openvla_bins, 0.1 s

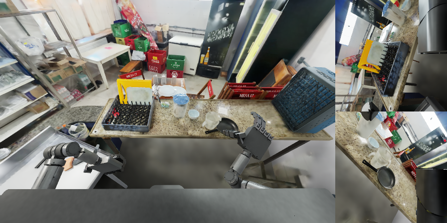R 442 120 724, -12 0 99, -99 6 -12, 162, tips -101 4 163, -213 -171 119, -193 -198 119, -52 -80 42, -35 -101 41. L -388 263 755, -19 -62 76, 82 33 47, 168, tips -105 4 160, -204 186 113, -181 211 114, -47 84 40, -29 104 40. Base. Camera 1025, 1 -68 -73

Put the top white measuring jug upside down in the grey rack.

128 128 128 128 128 128 255 128 128 128 128 128 128 128 128 128 128 128 128 128 128 128 132 116 126 142 122 147 255 128 128 128 128 128 128 128 128 128 128 128 128 128 128 128 128 128 128
